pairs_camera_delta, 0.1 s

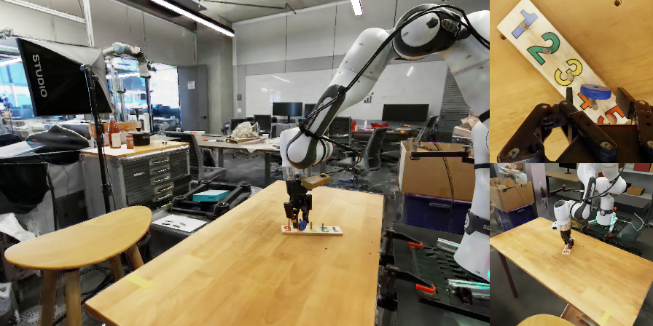R 205 221 907, 13 99 9, -72 16 -67, 55. Camera 445, 0 -98 -21

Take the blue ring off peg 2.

position x=+3 y=+0 z=-1 rotation rx=-0.1 ry=-0.2 rz=+0.3 grip=-1
